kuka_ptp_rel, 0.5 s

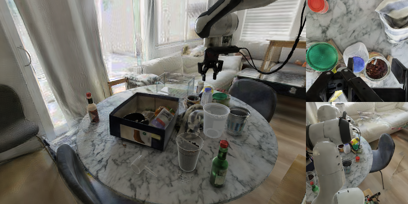R joints -10 25 -16 -94 7 115 -5, 601 -255 208, -7 2 -100, 39 92 0, 64. Camera 120 511 510, 71 -54 -46, -62 -78 -3

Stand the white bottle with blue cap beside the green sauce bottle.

PTP_REL {A1 -1.43, A2 4.90, A3 0.22, A4 4.63, A5 1.01, A6 0.25, A7 -0.60}
GRIP(63.7)
